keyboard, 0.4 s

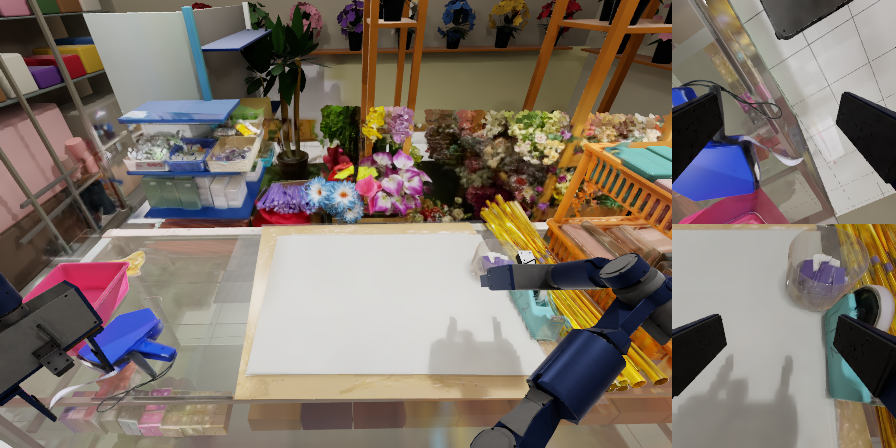R 367 521 502, 1 75 67, 100 0 -1, 86. L -447 536 281, 11 99 -7, -48 -1 -88, 86. Base. Camera 659, -1 58 81, 100 2 0

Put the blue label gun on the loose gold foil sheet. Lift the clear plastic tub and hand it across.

B 20 -3 0.1
